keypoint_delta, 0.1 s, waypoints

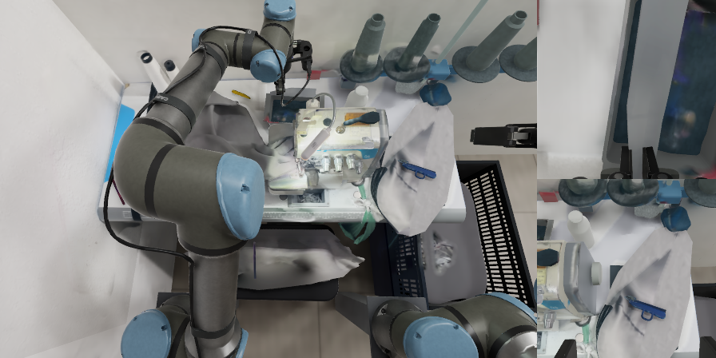R 377 448 223, 1 88 47, 100 0 -2, 88. L -8 775 577, -1 100 0, 7 0 -100, 11. Camera 1041, -5 95 32, 100 6 0

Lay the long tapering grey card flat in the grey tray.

L515510501499500509501500487
